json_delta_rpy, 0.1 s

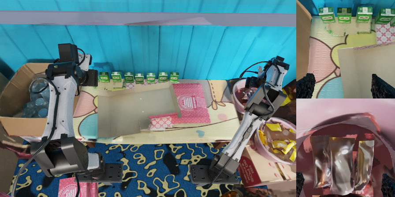R 457 -578 41, 18 -12 -98, -34 -94 6, 87. L 338 306 264, 57 0 -82, 0 -100 0, 64. Camera -147 49 854, 55 -1 -83, 1 -100 1

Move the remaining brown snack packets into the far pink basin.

{"right": {"position": {"x": -1.1, "y": 2.0, "z": 14.3}, "rotation": {"roll": -0.7, "pitch": -1.0, "yaw": 0.0}, "grip": 0.93}}
